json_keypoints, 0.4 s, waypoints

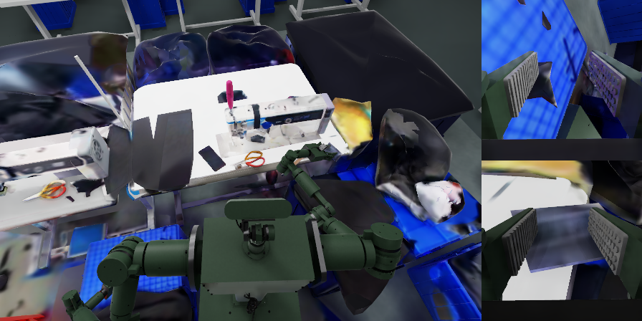R 632 -489 18, 39 -79 -47, -90 -44 0, 48. L 124 593 -246, 73 -37 -58, 43 -41 81, 48. Camera -188 42 1182, 55 -1 -83, -3 -100 -1
{"right": {"points": [584.4, -394.7, 74.3, 662.1, -474.3, 17.8, 600.9, -504.6, 17.6]}, "left": {"points": [36.2, 637.8, -176.5, 138.4, 579.4, -218.0, 109.2, 607.5, -273.1]}}

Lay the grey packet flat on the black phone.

{"right": {"points": [589.3, -390.2, 76.6, 659.7, -474.1, 17.1, 596.7, -499.4, 16.9]}, "left": {"points": [36.7, 638.6, -176.3, 138.8, 579.0, -217.1, 108.8, 607.8, -273.7]}}
